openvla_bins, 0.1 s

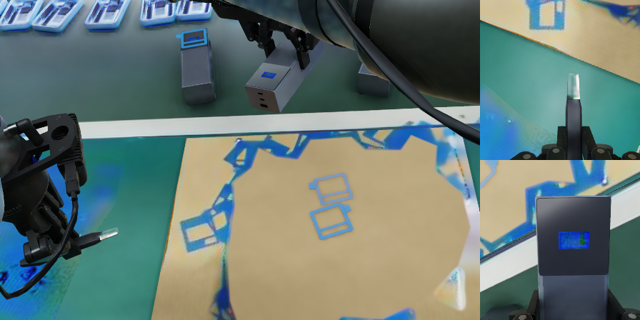R 78 -164 871, 26 67 70, -82 -24 53, 56. L -214 103 668, 23 59 77, 29 71 -64, 17. Camera 673, -14 -63 -77

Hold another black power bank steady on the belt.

130 119 141 125 105 112 46 128 128 128 128 128 128 0
